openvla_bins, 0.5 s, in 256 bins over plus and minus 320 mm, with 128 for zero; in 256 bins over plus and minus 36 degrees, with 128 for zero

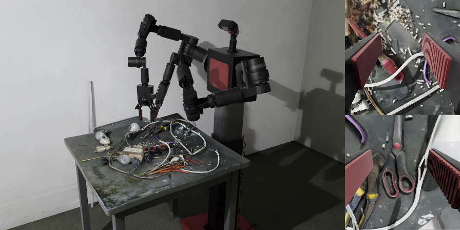R -163 28 2094, 0 94 34, -96 -10 28, 64. L -104 15 1904, -31 87 38, 17 -34 93, 48. Camera 850, 0 -94 -34

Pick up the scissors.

129 136 131 127 140 132 138 128 128 128 128 128 128 255
